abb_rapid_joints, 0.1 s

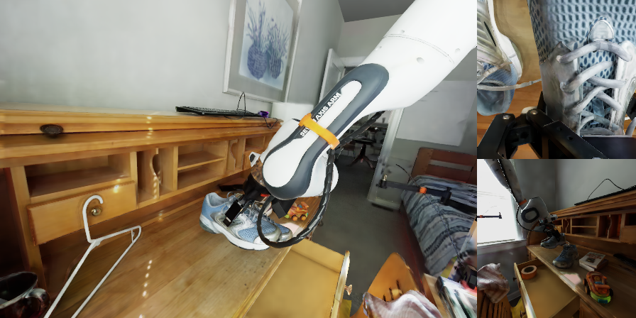R joints 10 21 -4 -131 28 181 -24, 638 26 271, 47 3 -88, -5 100 1, 80. Camera 371 475 592, 50 -83 -25, -84 -54 10
MoveAbsJ [10.2,21.4,-3.8,-130.6,28.1,181.0,-24.3], vmax, fine, tool0;
g_MoveTo 79.7;

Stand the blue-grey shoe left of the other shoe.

MoveAbsJ [3.6,29.7,3.4,-126.9,28.0,188.4,-25.5], vmax, fine, tool0;
g_MoveTo 39.9;
